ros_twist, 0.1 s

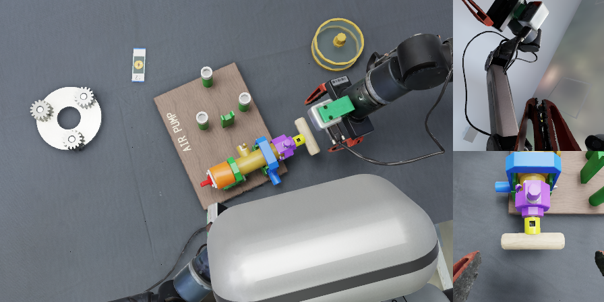R 321 -153 145, -7 53 -85, 99 17 2, 87. L 186 4 227, 45 -82 37, 45 56 70, 3. Camera 166 75 1037, 17 -5 -98, -26 -96 0

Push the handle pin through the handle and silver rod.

right_twist: {linear: {x: 0.000, y: 0.000, z: 0.000}, angular: {x: 0.00, y: 0.00, z: 0.00}}
right_gripper: {position: 0.088}
left_twist: {linear: {x: 0.235, y: 0.148, z: -0.103}, angular: {x: -0.30, y: 0.95, z: 0.71}}
left_gripper: {position: 0.000}
